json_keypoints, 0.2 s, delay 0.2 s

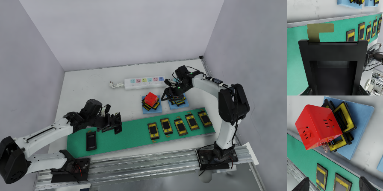R 330 -157 125, -5 61 -79, 24 -76 -61, 67. L 172 143 146, 8 -68 -73, 3 -73 69, 57. Camera -180 -6 967, 55 -1 -84, -6 -100 -3
{"right": {"points": [335.8, -230.4, 219.4, 319.9, -123.7, 151.2, 340.8, -189.6, 98.6]}, "left": {"points": [162.7, 224.6, 233.5, 173.5, 114.8, 172.7, 171.4, 170.5, 120.1]}}

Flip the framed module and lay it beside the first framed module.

{"right": {"points": [343.8, -258.2, 206.3, 326.8, -185.3, 102.8, 349.9, -266.0, 78.9]}, "left": {"points": [128.0, 251.0, 209.2, 147.6, 181.1, 108.9, 142.2, 237.9, 86.9]}}
